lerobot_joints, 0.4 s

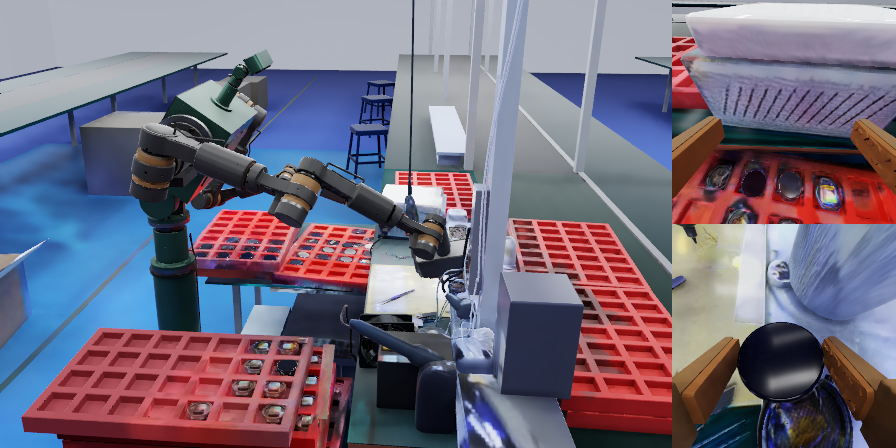R joints 18 78 142 23 -8 51 -114, 706 -208 96, 22 60 -77, 97 -5 23, 44. L joints -92 -90 111 -142 30 44 -19, 427 426 97, 93 0 -36, 0 -100 2, 72. Camera 564 -1775 810, -10 93 -34, 99 10 0
{"right_j1.pos": 17.8, "right_j2.pos": 77.6, "right_j3.pos": 141.6, "right_j4.pos": 22.7, "right_j5.pos": -7.8, "right_j6.pos": 50.6, "right_j7.pos": -113.7, "right_grip.pos": 60, "left_j1.pos": -91.8, "left_j2.pos": -90.3, "left_j3.pos": 110.6, "left_j4.pos": -141.7, "left_j5.pos": 29.7, "left_j6.pos": 43.6, "left_j7.pos": -19.1, "left_grip.pos": 100}

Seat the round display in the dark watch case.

{"right_j1.pos": 23.9, "right_j2.pos": 72.9, "right_j3.pos": 138.1, "right_j4.pos": 37.1, "right_j5.pos": -7.1, "right_j6.pos": 39.3, "right_j7.pos": -103.2, "right_grip.pos": 59, "left_j1.pos": -91.8, "left_j2.pos": -90.3, "left_j3.pos": 110.6, "left_j4.pos": -141.7, "left_j5.pos": 29.7, "left_j6.pos": 43.6, "left_j7.pos": -19.1, "left_grip.pos": 100}
